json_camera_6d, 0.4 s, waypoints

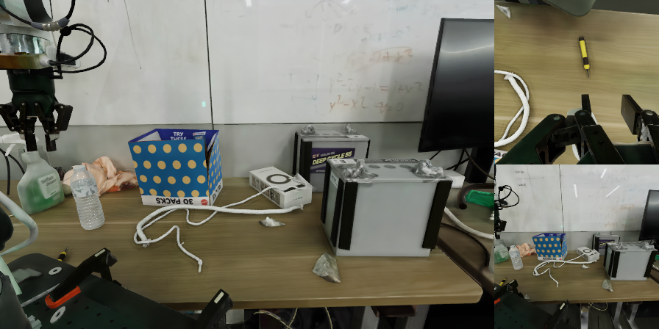R -453 -41 562, 0 99 17, -100 2 -9, 37. Camera 425, -1 -94 -34
{"arm": {"position": [-0.453, -0.041, 0.562], "rotation": [0.090, 0.171, -0.981, -0.996, 0.016, -0.088], "gripper": 0.037}}

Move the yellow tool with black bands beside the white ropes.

{"arm": {"position": [-0.455, -0.032, 0.537], "rotation": [0.076, 0.170, -0.983, -0.997, 0.043, -0.069], "gripper": 0.037}}
